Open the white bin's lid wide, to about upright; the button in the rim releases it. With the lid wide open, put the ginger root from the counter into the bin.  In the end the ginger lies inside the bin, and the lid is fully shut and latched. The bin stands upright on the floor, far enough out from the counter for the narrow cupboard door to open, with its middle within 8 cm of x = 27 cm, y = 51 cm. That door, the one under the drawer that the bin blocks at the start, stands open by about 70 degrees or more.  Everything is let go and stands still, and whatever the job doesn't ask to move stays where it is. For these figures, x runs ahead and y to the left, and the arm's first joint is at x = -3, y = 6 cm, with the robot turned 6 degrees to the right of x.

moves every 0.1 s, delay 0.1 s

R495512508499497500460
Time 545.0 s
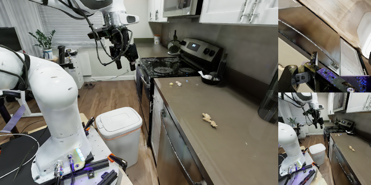C528 R488551392517598494431516570087e388485315

R490523516497494501460
R486534524496491501460
R488529523497492501460
R488531525497492502460
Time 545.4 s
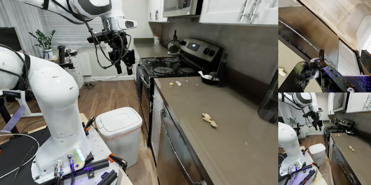C528 R486557394517598492427518566060e390484315

R488533527497492502460
R486537530497491502460
R488530525498493501463
R487531525497493502472
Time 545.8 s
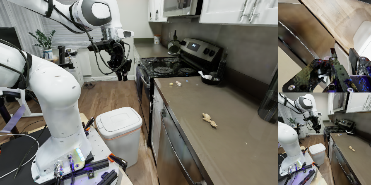C528 R482566401516598490421519558023e394480317

R486533527497493502482
R484537530497492502492
R487531525497494502500
R487532526497493502500
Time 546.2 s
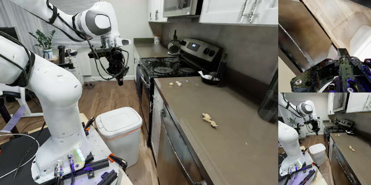C528 R478575407516598488416520550000e400475322

R486534528497493502500
R484537531497491502500
R486531525497494502500
R485532526497494502500
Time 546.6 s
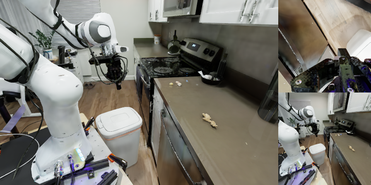C528 R475584413516598486412521542000e407469329

R486533528497493502500
R485536532496491502500
R488529528497493502500
R488530530496493502500
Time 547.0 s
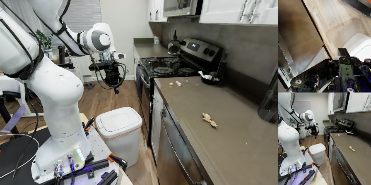C528 R470593419516597484408521534000e413466339

R488532532496492502500
R486536534496491502500
R489530529497494502500
R488533530496494502500
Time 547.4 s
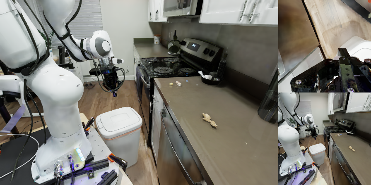C528 R466602425516597482405521525000e421463350

R489534531496493502500
R488538535496491502500
R490532530497494502500
R490534530497494502500
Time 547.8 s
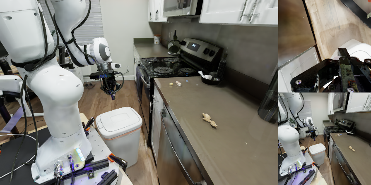C528 R462610431518596479403521515000e430464363

R489536532497493502500
R488539535497492502500
R489533530497494503500
R487535531497494503500
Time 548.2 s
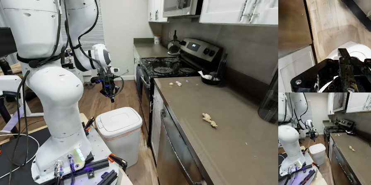C528 R459619437519596477402520506000e440467375

R486537532497493503500
R484540535497492502500
R487533529497494501500
R489535529496494501500
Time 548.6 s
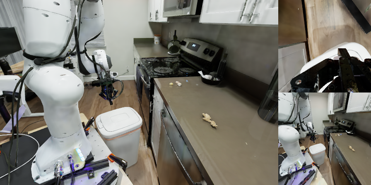C528 R454629444518596476402517498000e448473387

R490536529496493500500
R490539531495491500500
R493532525495494499500
R493534526495493499500
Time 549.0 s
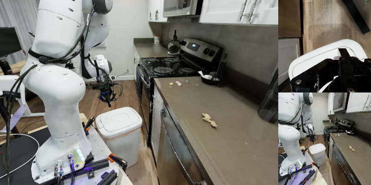C528 R450638451517595475402515489000e452481397

R493536528495492499500
R492539531495491499500
R494532526496493499500
R494535527495492499500
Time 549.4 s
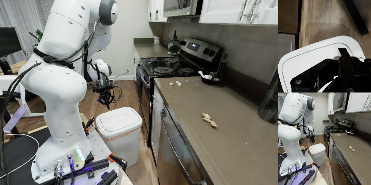C528 R446647457518595473403513482000e454490407

R494536529495490499500
R493539532495489499500
R495533527495491499500
R494535528495490499500
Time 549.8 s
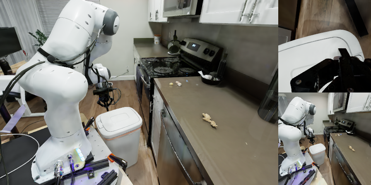C528 R442656463519594471404511474000e454500415

R494536529495489499500
R494538531495489499500
R495533527496491499500
R496531525496491499500
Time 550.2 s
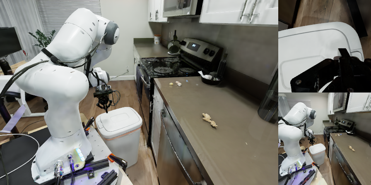C528 R438665469520593469407509465000e452510421

R498527523497492499500
R500523522497492498500
R501520520497493498500
R501517518497494498500
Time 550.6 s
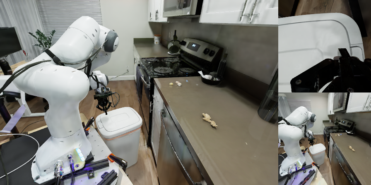C528 R435672474521593468409507460000e450518425

R502515516498495498500
R502513514498495498500
R503511513498495498500
R503510512498495498500
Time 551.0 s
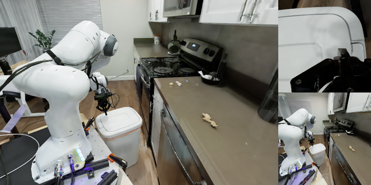C528 R434676477522592468410506456000e449523427

R503510512498496498500
R504508510499496498500
R505506509499497498500
R506504507499497497500
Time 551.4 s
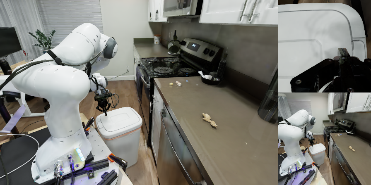C528 R433678478522592468411505455000e448526428

R506502506499498497500
R506502506499498497500
R506501506499498497500
R505501505499498498500
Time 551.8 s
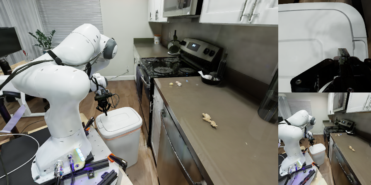C528 R434678479523592467411506454000e448527428

R503501503
R501501502
hold
hold
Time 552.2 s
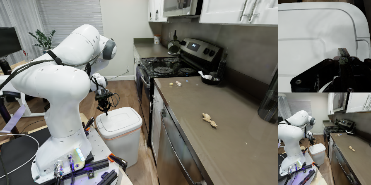C528 R434679480525591467412507453000e446528429

hold
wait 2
R489509494502500497500
R479518490504500493500
R473523487506500491500
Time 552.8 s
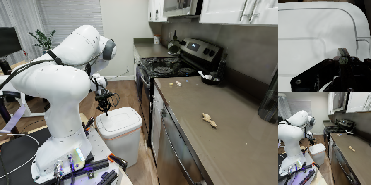C528 R434679480526591467413508452000e445529429

R466528485507500490500
R467527487508501490500
R471525489508502491500
R478520493507502494500
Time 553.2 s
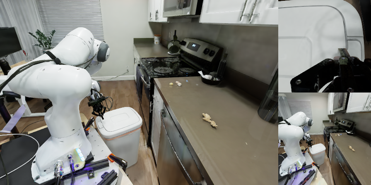C528 R425686475537588471415519451000e436533431

R486519498506502496500
R492519501505503498500
R495519503505503500500
R496519503505503500500
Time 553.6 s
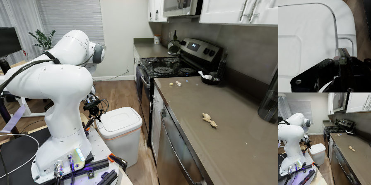C528 R421691473542587474417526451000e429536431

R495517502504502501500
R495513502504502501500
R494513502504502501500
R495513503504502501500
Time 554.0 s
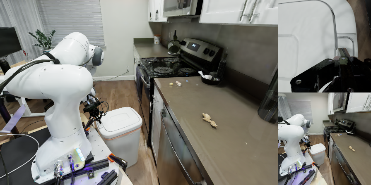C528 R421694472543587475417527451000e428539432

R495514503503502501500
R495512503503502502500
R495510502503503502500
R496507502503503502500
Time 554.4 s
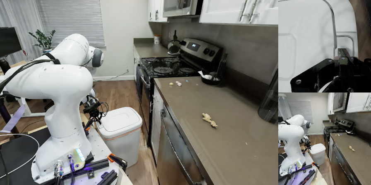C528 R421696473543587475417527451000e427541432

R496505502503502502500
R496505502503502502500
R495505502503502502500
R496504500502502501500
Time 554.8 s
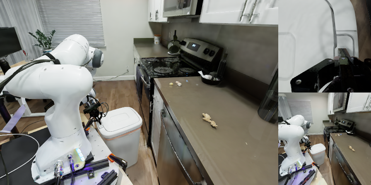C528 R420697473543587475417527452000e427542432

R498503499
R498502499
R498502499
R499502499
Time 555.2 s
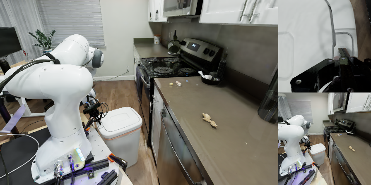C528 R420698473542588476416528454000e427542432

hold
hold
R501502499
R501505499
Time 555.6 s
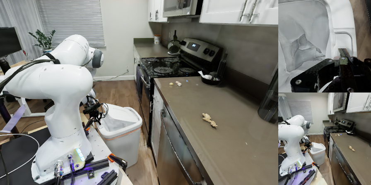C528 R419698473542588476416527454000e427542432

R501505499
R501504500
R501504500
R501504500
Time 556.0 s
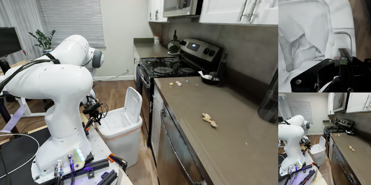C528 R419698473542588476416527454000e427542432

R501504500
R501504500
R501504500
R501504500
R501504500
R501504500
R501504500
R501504500
R501504500
R510483504499500502540
R519462509497500505540
R531444515495500510540
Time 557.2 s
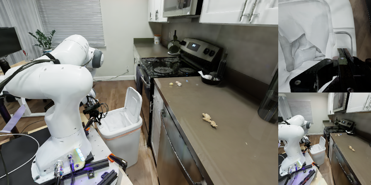C528 R420698474542588477416528454008e428541432

R540430517491500514540
R544421516490501516540
R533437506491500512540
R530437502491500511536
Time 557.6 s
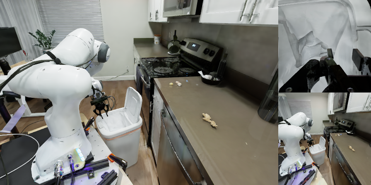C528 R431684483532591474413517454043e438532431

R527437499493499508527
R529431502495500506518
R535424506497501505510
R539419506498501504500
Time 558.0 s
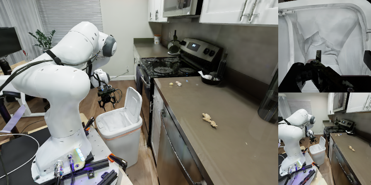C528 R441670489525593472411510455074e448523427

R540418506498501504500
R540419504498501503500
R539421504498501504500
R538423504499501504500
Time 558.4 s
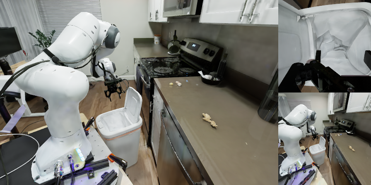C528 R454650497522594474410510459075e453512422

R539424502499501504500
R541425502499502504500
R544428497499502504500
R547430494499502504500
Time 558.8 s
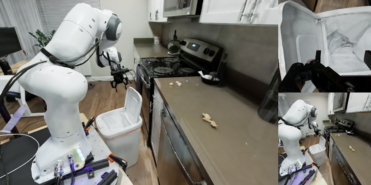C528 R468631501520595477408510462075e457503416

R551435484499502505500
R553440476500502505500
R548451469500501505500
R541461463499501505500
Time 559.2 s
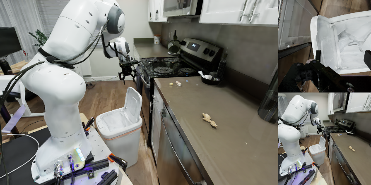C528 R485615502517596480406510467075e461496409

R532468459499500505500
R518477465498499504500
R516480463499499504500
R517482462500499504500
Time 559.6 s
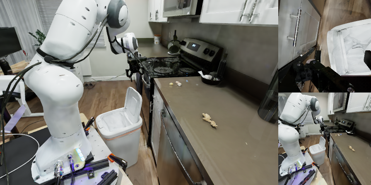C528 R499608495515597480405509470075e465491402

R522483458501499504500
R518484463501499504500
R519486460501499503500
R519487458501499503500
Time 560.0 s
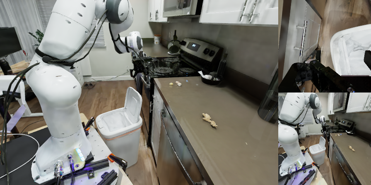C528 R507606487513597482404507472075e466487397

R521488454501499503500
R516489460501499503500
R517488459501499503500
R518488458501499503500
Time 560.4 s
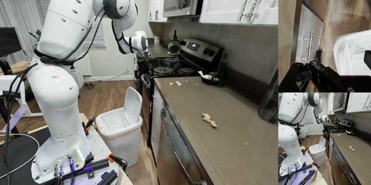C528 R515605479512598483404507473075e467484392

R521488454501499503500
R516489460501499503500
R517489459501499502500
R518490459501499502500
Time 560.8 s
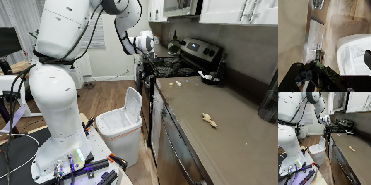C528 R523604470510598484403506475075e468481387

R521490456502499503500
R515490462501498503500
R516490461502499503500
R517490461502499503500
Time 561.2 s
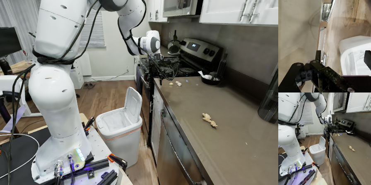C528 R531603461509599486403506477075e469479382

R520490458502499503500
R514490463
R515490462501499502500
R516490462502499502500
